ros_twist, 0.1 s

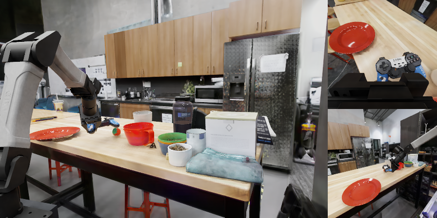R 476 134 66, 54 46 -70, 67 -74 3, 31. Camera -252 -437 279, 95 28 -15, 28 -96 -4

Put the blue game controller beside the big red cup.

twist: {linear: {x: -0.059, y: -0.039, z: -0.020}, angular: {x: -0.01, y: 0.05, z: 0.10}}
gripper: {position: 0.015}
